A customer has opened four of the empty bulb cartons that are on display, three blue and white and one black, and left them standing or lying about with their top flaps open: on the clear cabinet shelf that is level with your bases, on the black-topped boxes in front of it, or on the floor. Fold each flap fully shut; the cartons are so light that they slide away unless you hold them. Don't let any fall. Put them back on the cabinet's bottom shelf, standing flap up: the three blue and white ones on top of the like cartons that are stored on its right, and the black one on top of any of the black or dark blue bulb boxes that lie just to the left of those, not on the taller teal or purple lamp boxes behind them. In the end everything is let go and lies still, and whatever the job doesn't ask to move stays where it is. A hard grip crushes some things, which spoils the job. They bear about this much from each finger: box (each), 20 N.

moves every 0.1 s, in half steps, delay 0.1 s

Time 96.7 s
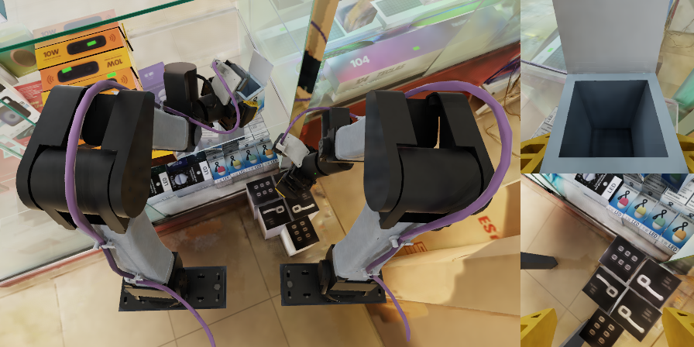C569 R520673316449585510550520584075 L498644358566543561568501426059

L500504497499500501495
L500504497499500501495
L500504497499500501495
R487470464491490527500 L497488489496502502507
R473440429484478556500 L493472478493506502500
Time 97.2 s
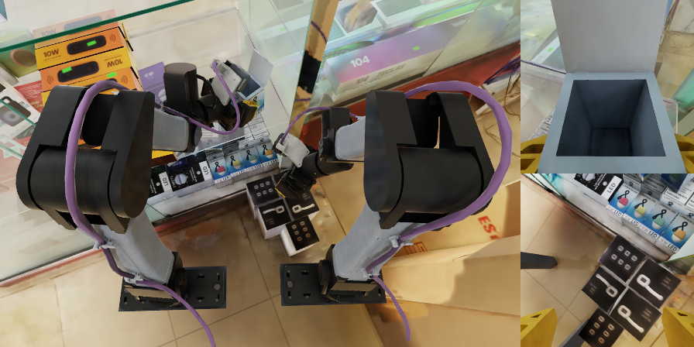C569 R520673316448585510550520584075 L498644358566543561568501426057

R471416416480478574507 L491458478494506500500
R468402419481482583507 L491442478
R471400438486488580507 L495430490510508498500
R475402447489494574500 L497422500518508498500
R482424464491500554500 L515426463537520496500
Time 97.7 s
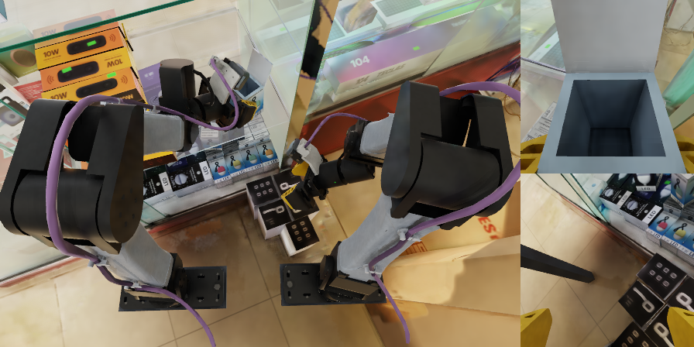C569 R520663306422562500533542585084 L497640356566546560568499426057

R489446482493502537500 L531430419549532494500
R490462491494502524500 L537442371561544496500
R491468495494502519500 L539444357571550497500
R490472493492504514500 L533474367571550503500
R491474495492504514500 L522504382565546509500
